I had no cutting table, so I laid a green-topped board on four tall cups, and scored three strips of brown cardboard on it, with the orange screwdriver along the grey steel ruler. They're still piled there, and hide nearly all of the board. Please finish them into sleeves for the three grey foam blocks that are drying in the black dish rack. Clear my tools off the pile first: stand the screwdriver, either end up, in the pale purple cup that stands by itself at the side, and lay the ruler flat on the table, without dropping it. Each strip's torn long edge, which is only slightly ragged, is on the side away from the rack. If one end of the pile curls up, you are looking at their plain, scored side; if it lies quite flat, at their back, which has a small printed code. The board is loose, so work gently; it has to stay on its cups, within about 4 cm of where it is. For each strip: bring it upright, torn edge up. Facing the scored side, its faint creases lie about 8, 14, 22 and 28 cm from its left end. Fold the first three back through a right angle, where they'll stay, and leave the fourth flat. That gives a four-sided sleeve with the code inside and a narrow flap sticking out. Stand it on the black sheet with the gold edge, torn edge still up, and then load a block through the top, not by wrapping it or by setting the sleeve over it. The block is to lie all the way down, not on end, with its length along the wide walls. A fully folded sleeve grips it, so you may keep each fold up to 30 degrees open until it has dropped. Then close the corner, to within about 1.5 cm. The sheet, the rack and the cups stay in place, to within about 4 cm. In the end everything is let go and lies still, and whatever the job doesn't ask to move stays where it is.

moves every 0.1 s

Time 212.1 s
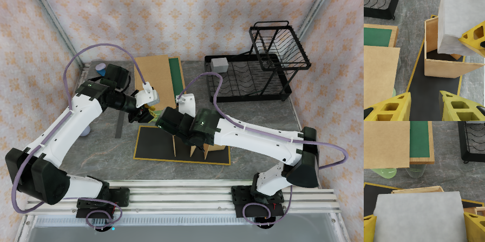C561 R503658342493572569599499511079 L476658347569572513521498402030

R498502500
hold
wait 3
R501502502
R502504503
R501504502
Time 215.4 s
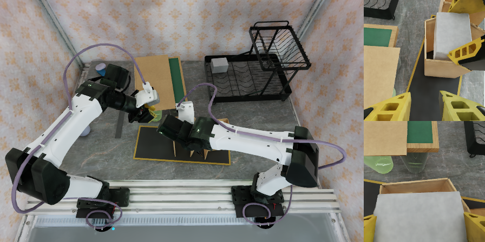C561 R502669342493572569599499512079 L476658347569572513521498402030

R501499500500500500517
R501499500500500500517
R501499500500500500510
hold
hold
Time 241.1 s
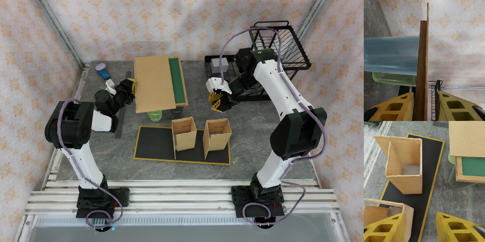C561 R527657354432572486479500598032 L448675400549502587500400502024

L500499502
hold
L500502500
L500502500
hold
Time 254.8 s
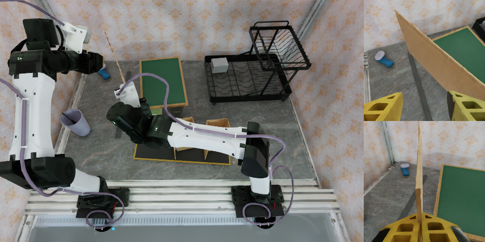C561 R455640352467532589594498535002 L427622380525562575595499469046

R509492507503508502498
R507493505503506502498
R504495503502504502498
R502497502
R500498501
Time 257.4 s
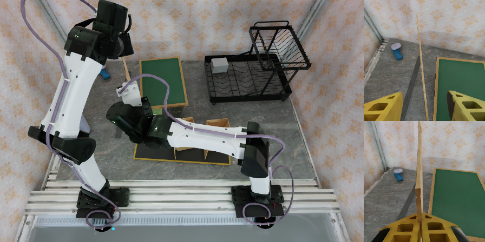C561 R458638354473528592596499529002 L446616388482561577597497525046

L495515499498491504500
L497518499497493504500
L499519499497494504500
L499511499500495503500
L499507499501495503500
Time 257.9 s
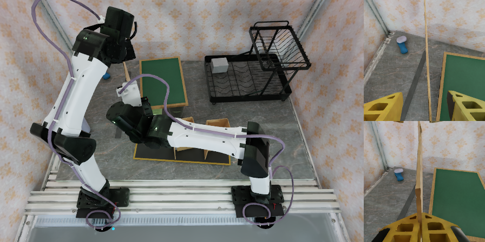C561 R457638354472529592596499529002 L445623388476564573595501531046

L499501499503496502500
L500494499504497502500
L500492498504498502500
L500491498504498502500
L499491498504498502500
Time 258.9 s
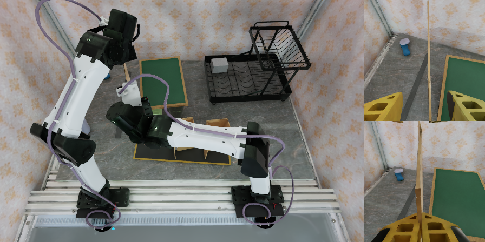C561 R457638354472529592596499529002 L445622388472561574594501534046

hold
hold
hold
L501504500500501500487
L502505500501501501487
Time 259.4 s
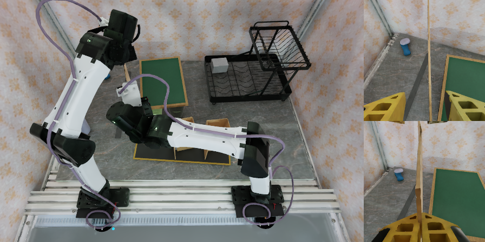C561 R457638354472529592596499529002 L445623388472561574594502534038

L504506500502501501483
L505503502504501501489
L503500502504500500494
L501497503503500500500
L500495503
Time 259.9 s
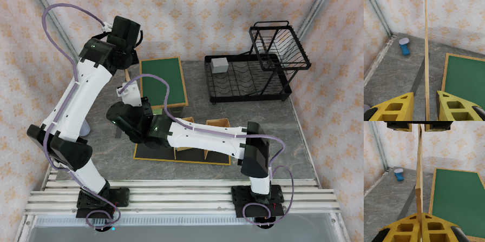C561 R457638354472529592596499529002 L446625388472560575594502534024

L500496502
L500497502
L500497502
L500498501
L500498501
L500498501
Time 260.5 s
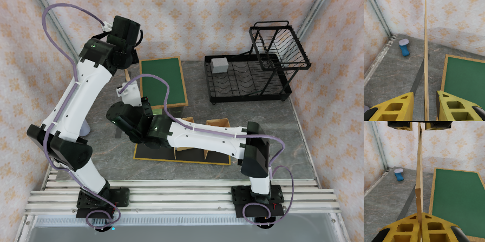C561 R457638354472529592596499529002 L446625388472559576594501534024

hold
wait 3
L500499501500500500476
L500499500500500500476
L500500500500500500492
hold
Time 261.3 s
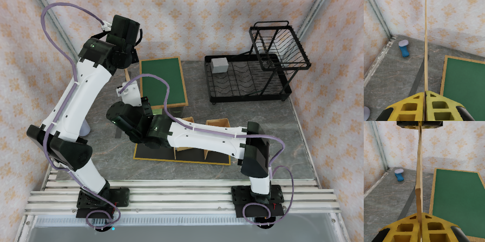C561 R457638354472528592596500529002 L446624388472559576594501534002

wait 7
R502496492500492500498 L506501496499507500498
R504491484501485501498 L512501492499515500498
R510491480501482501498 L518500487499522500498
R515487478502483500498 L523497485500526499498
R516486480502485500498 L526495486500529499498
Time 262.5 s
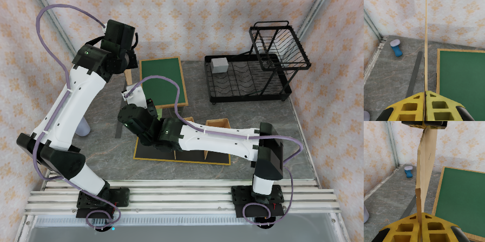C561 R459638349460529587591501542002 L450624384485560579598502517002

R516488482502486500498 L528497488499531498498
R519489489502488500498 L529499488499532498498
R523490497502490500498 L531500487499533497498
R523490496503489500498 L528501486499532497498
R522490495503489500498 L528501485499532498498
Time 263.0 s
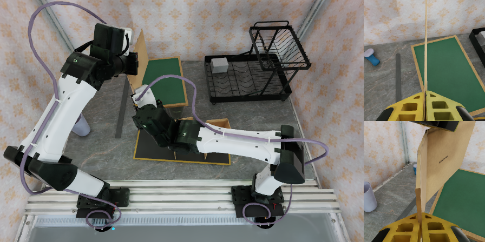C561 R465637345449529581584500554002 L458623379513561578598501483002

R521490493503488501498 L528502481497533498498
R520489491503488501498 L527503478496533498498
R519490491503488501498 L525501476496532497498
R517490491503489501498 L521499475496529497498
R514490492503490501498 L517497476496524496498
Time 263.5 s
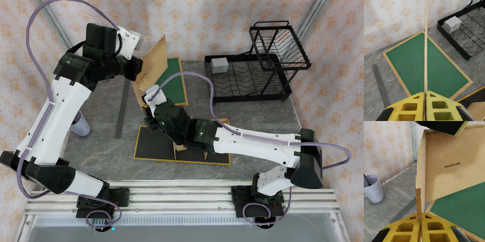C561 R471636343439529574577500563002 L466622374539561568586501450002

R515490494503491501498 L514500481495520497498
R516490496504493501498 L513502485494517497498
R517490497504494501498 L512506489493514497498
R516492498504495501498 L511509493492512497498
R512496497502498501498 L510509495494509498498
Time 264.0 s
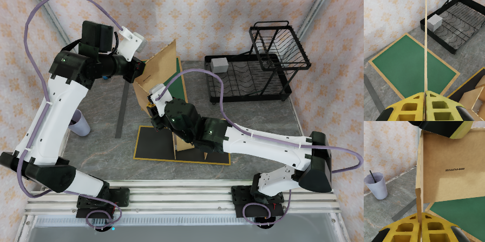C561 R474634342435529570573500568002 L470621370550561561577501436002

R509498496501499500498 L508507495496506498498
R507499495500500499498 L507504494498505499498
R508499496 L506504494498504498498
R508499497 L506505494498504498498
R508499498 L505505495498504498498
R508499498 L505505495498504498498
R508498498 L504504495498504498498
R508498498 L505504495498504498498
R508498498 L504503495498503499498
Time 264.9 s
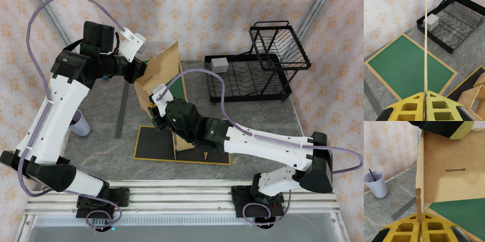C561 R475635342435530570573500568002 L471622370552562559575500433002

R507497498 L503502495498503499498
R505497499 L501502497
R503497499 L500502497
R502498500 L499502498
R501497500 L498502499
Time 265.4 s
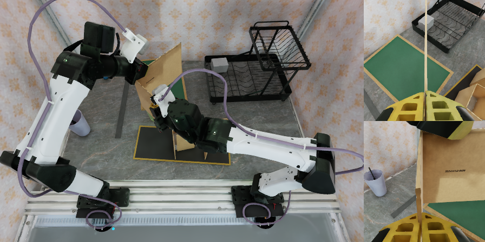C561 R476635341435530570573500568002 L472622369555561557572500431002

R500498500 L498502499
R500498501 L498502500
R500498501 L498502500
R500498501 L498502500
R500498501 L498502500
R500498501 L498502500
R500498501 L498501500
R499498501 L498502500
R499498500 L498501500
R499498500 L498501500
R499497500 L498501500
R499497500
R499497501
R499498501501500501532
R499498500501500501532
R499499500500500501521 L501498501
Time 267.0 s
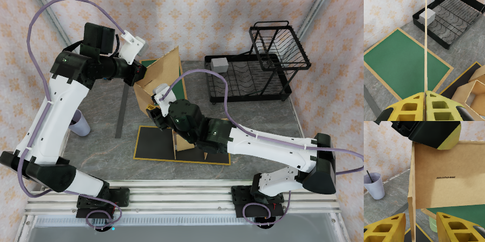C561 R477633342436528572574499567033 L471624367553564555574497433002

R499503498 L505494503504502500498
R498505498 L505493504505502499498
R498506498498498499500 L505493504505502499498
R510506488498498499515 L504493504505502499498
R522506479498498499515 L504494504505502499498
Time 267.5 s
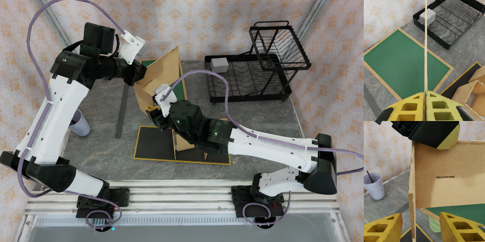C561 R478634341435528571574499567043 L471623368553564556574497433002

R530504473498499499508 L503495503504501500498
R537502486498496499500 L502497502
R542507501498493498500
R542516510497489495500
R540518512497485494500 L504501494500506500498
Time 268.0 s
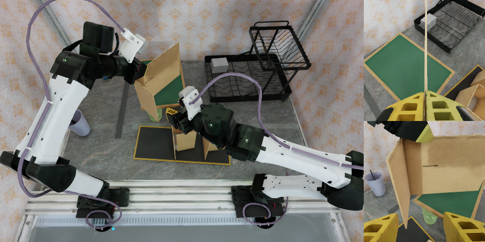C561 R495631339432524569572501570047 L471622369554562558574499432002

R533518507497480494500 L506502489500510500498
R531519504497478494500 L509502484499514500498
R517518496497480494500 L508502485499512500498
R516517493496478495500 L508501482498514499498
R519517495496477495500 L508502479497515499498
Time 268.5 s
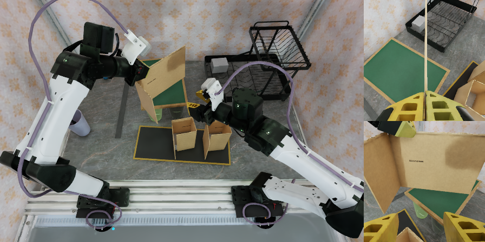C561 R509632345424525560562499579047 L474622367560560552564502424002

R531517501496478496500 L508503475496517499498
R520515495496481497500 L506503478495514500498
R517514490496477498500 L505503478495514500498
R520512491496476498500 L505502478496515499498
R532512500495477499500 L507501477496517499498
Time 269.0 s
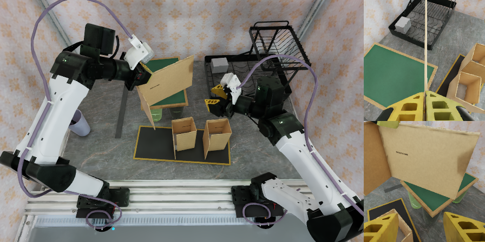C561 R524636351418528550551497586047 L477623361568561541551502414002

R520508497495480500500 L505501481496513499498
R515503495496475501505 L507501477495516499498
R517500496497472502505 L509503474494520499498
R510498503496470503500 L511503470494524500498
R499502501495469504500 L513506469493527500498
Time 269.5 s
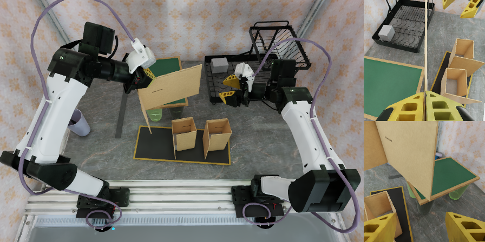C561 R534637359411532531531495595051 L480621354575560528531505405002

R482503493494468505500 L509508475492520500498
R477498490494470506500 L506509480491513500498
R475496484493475506500 L503507485491507499498
R477495480491480506500 L502505489492505499498
R486495479489487506500 L501505491492504499498
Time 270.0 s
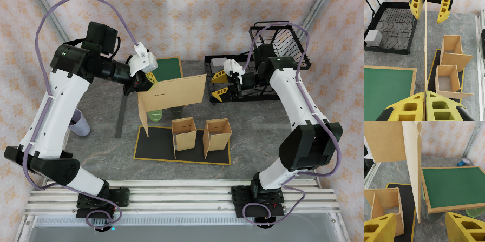C561 R526639360406535503500491600051 L481622351577561519520505402002

R487494483489490507500 L501505491492503499498
R488495487488492507500 L501505493492502499498
R486495489488492506500 L501504494494501500498
R490495491488494506500 L500502496496500500498
R491495492488495506500 L500501498
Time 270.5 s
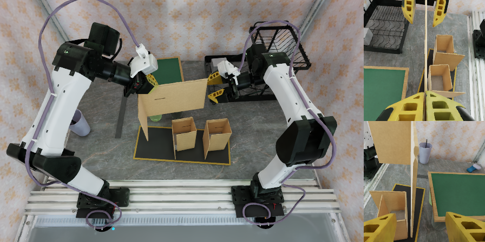C561 R522639358406535495491491599051 L482623349578561513517499401002

R492495492488495506500
R489494492488494506500
R488494492487494505500
R491495492487495505500
R494495492487496505500
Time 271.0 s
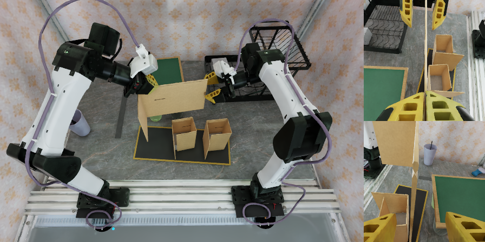C561 R519639357407535490486490598051 L482623349578561512517498401002

R497495493487498505500
R497495494487499505500
R497495494487499505500
R497495494487499505500
R498496494487499505500
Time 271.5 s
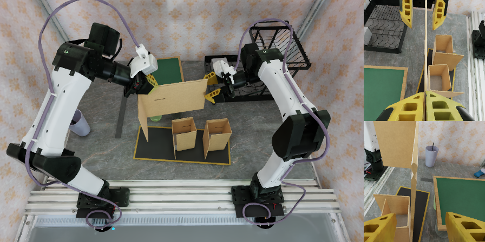C561 R518639357406533488485493599051 L482623349578561512517498402002

R499496494489499504500
R500496494492499502500
R500497495496500501500
R501498497
R501500498
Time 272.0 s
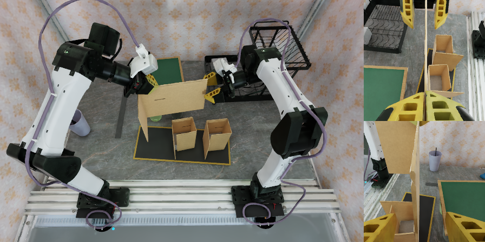C561 R518637356405528485484500599051 L482623349578561512518498402002

R501501498
hold
hold
hold
hold
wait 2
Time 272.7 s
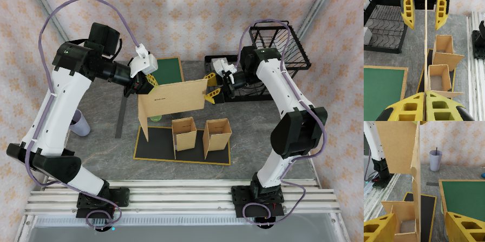C561 R518638356405528484484502599051 L482623349578561513518498402002

hold
hold
hold
hold
hold
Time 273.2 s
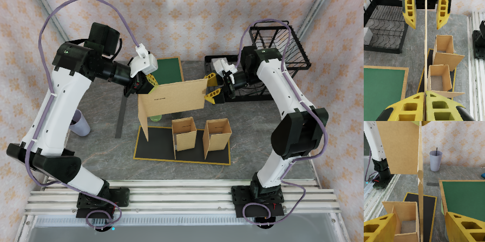C561 R518637355405528485484501599051 L482623349578561513518498402002

hold
hold
R500501502501500500460
R500501501501500500460
R500501501500500499467
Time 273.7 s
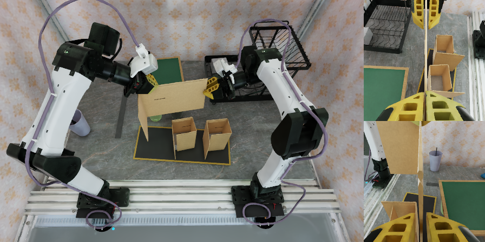C561 R518637355405528485484501599007 L482623349578561513518498402002

R500501501500500499487
hold
hold
hold
R503501500501507500499 L500499513501494501498
R507501500501515500499 L501498526503487501498
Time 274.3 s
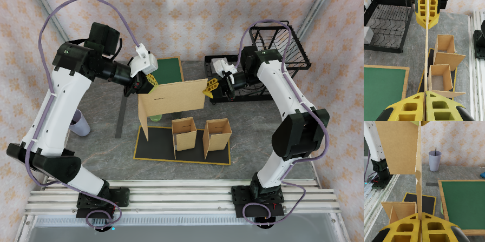C561 R518638354405528487487502599002 L482623350577562514520498402002

R509500500501521499499 L504497530503485501498
R509497507502525498499 L506495531503486500498
R509498516501528499499 L506496531503486500498
R509501521500529499499 L505497532503486500498
R508500522500530499498 L504497532503486500498
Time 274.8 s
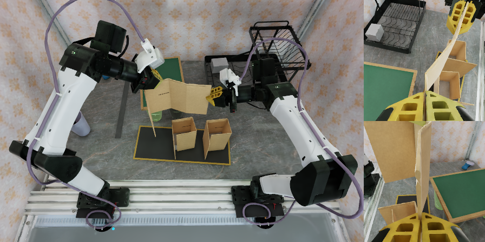C561 R521637350405528512513501599002 L486623355575562523530499405002

R507499521500531499498 L504496532503486500498
R506500519500532500498 L504496532503486500498
R506500518500532500498 L504495532503486500498
R506499519501532500498 L505494532504486500498
R506497520501533500498 L505492531504487499498
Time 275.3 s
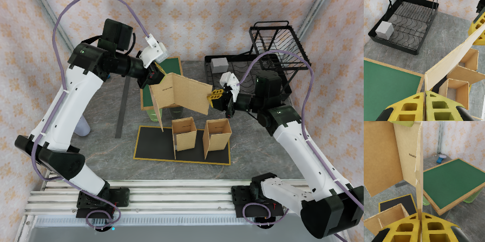C561 R521638350413530540543502590002 L488624362572562531541497409002

R506497520502533500498 L505492531505487499498
R507498520502534500498 L506491531505487500498
R509498521502535500498 L507491530505487500498
R509498522502535500498 L507491530505488500498
R510499523502536500498 L507492529505488500498
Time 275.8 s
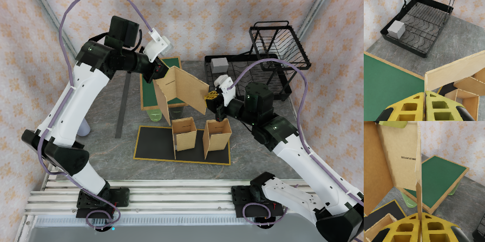C561 R519637351430531564568502573002 L490624369568562539552496415002

R510500523502536500498 L508492528505489500498
R511500523502537501498 L509491528506489500498
R510500523503537500498 L509491528506489500498
R509500525503537500498 L508491528506489499498
R509498524503537500498 L509490528506489499498
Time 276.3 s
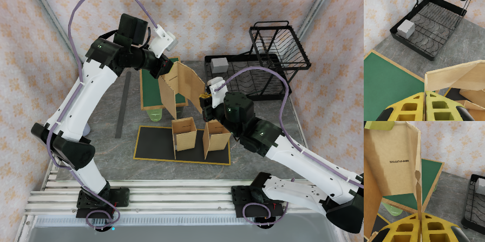C561 R517639353452531582586502550002 L493625374563563545561496421002

R509495523503537499498 L509488527506489499498
R509493521503537499498 L510486527507490499498
R509494520503535499498 L510486525507491498498
R511495517503533500498 L511488522506493498498
R512496514503529500498 L511489519506494499498
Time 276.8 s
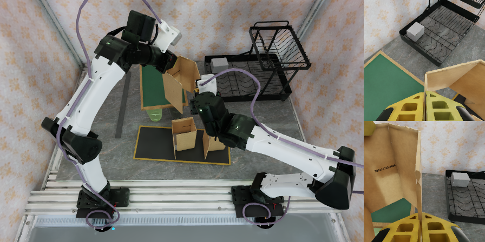C561 R515638360486531594599500515002 L496624381558563552569497427002

R512495510503522500498 L510490514506497499498
R510496507502516500498 L507492508504500500498
R507495506502513500498 L506494505503502500498
R505496506502511500498 L506496504503503501498
R504497505502510500498 L505498504502502501498
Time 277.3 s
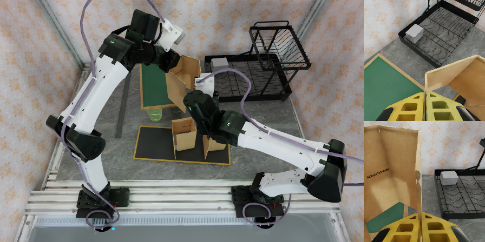C561 R516638361498530595600499503002 L498624381558563552569497427002

R504497504502508500498 L504497504503502501498
R505496504502507500498 L504497504503502501498
R505495504502507500498 L503496504503502501498
R505495504502507500498 L504496504503502501498
R504495504502507500498 L503496504503502501498
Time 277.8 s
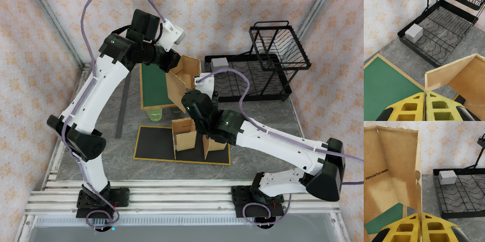C561 R516638362500530595600499500002 L498624381558563552568497427002

R504496503502505500498 L503497504503501501498
R503497502502504500498 L501499503
R503498501 L500499503
R502498501 L499500503
R501498501 L499500503
